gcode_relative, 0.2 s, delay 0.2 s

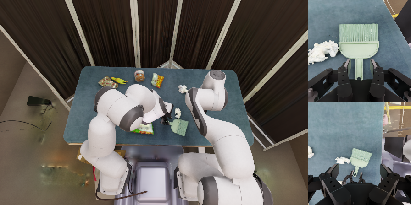R 334 -255 311, 2 -1 -100, -100 -1 -2, 85. L 352 -97 56, -14 -47 -87, -96 28 1, 42. Camera -183 8 1253, 49 1 -87, 6 -100 2

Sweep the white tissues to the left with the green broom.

T2 G91 G1 X-0.4 Y-0.6 Z-6.4 A0.0 B0.0 C0.0 S42.2
